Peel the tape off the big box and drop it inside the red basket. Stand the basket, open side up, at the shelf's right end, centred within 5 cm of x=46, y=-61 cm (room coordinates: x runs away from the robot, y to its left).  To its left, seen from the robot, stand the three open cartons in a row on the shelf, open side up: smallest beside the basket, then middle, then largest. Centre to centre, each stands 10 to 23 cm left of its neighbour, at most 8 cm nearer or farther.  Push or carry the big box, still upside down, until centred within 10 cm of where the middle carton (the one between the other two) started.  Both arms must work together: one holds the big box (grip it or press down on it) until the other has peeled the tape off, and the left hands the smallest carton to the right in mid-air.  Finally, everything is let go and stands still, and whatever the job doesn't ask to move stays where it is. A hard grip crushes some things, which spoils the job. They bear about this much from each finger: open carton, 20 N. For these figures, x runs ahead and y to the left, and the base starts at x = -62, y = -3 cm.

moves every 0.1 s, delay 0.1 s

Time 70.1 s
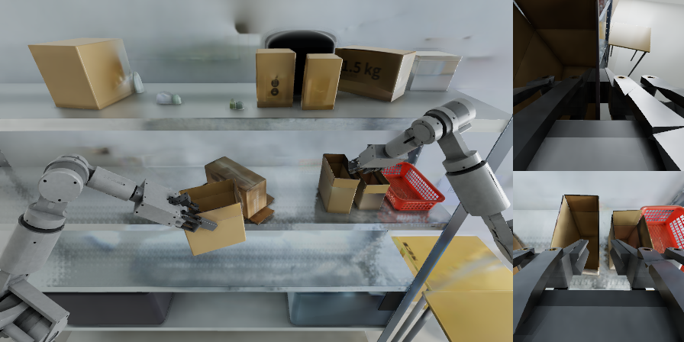C533 R587619426501574568600500499033e631602330 L468628372570568522527502404003e375624315 E500534

L585529450508523505500e555509494
L601528432511528505500e566510489
L592520430511526504500e562506487
L561510450508518502500e543502490
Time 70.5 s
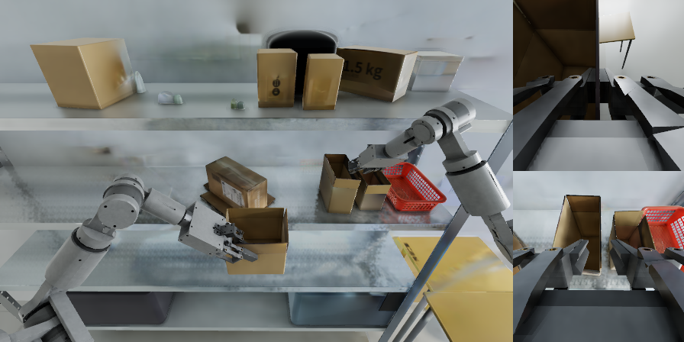C533 R587619426501574568600500498033e631602330 L501639349569572507494516401003e393627313 E500534

L525502479503507500500e518500495
L505500497
hold
hold
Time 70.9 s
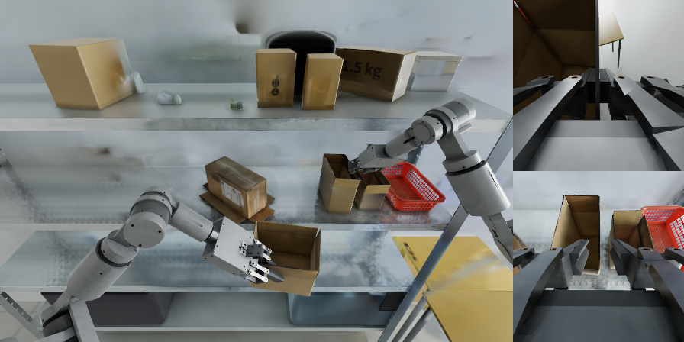C533 R587619426501574568600500498033e631602330 L512640340570572503482521404003e403628310 E500534

hold
R494499498500496500500e501500499
R477498490500487499500e503501499
R458495478500477497500e504501498
R443492467501468497500e505501498
R435489456502462497500e506501497
